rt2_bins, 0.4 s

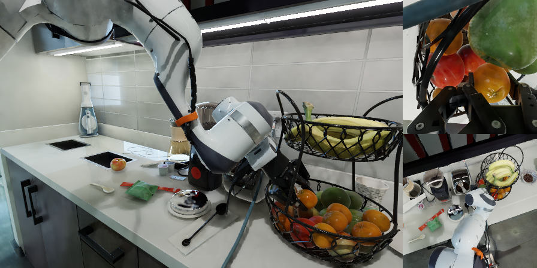R 573 -485 117, 21 -68 -71, 81 -28 51, 48. Camera 13 -479 402, 84 49 -22, 51 -86 3

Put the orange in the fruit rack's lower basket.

0 129 126 126 127 128 129 112
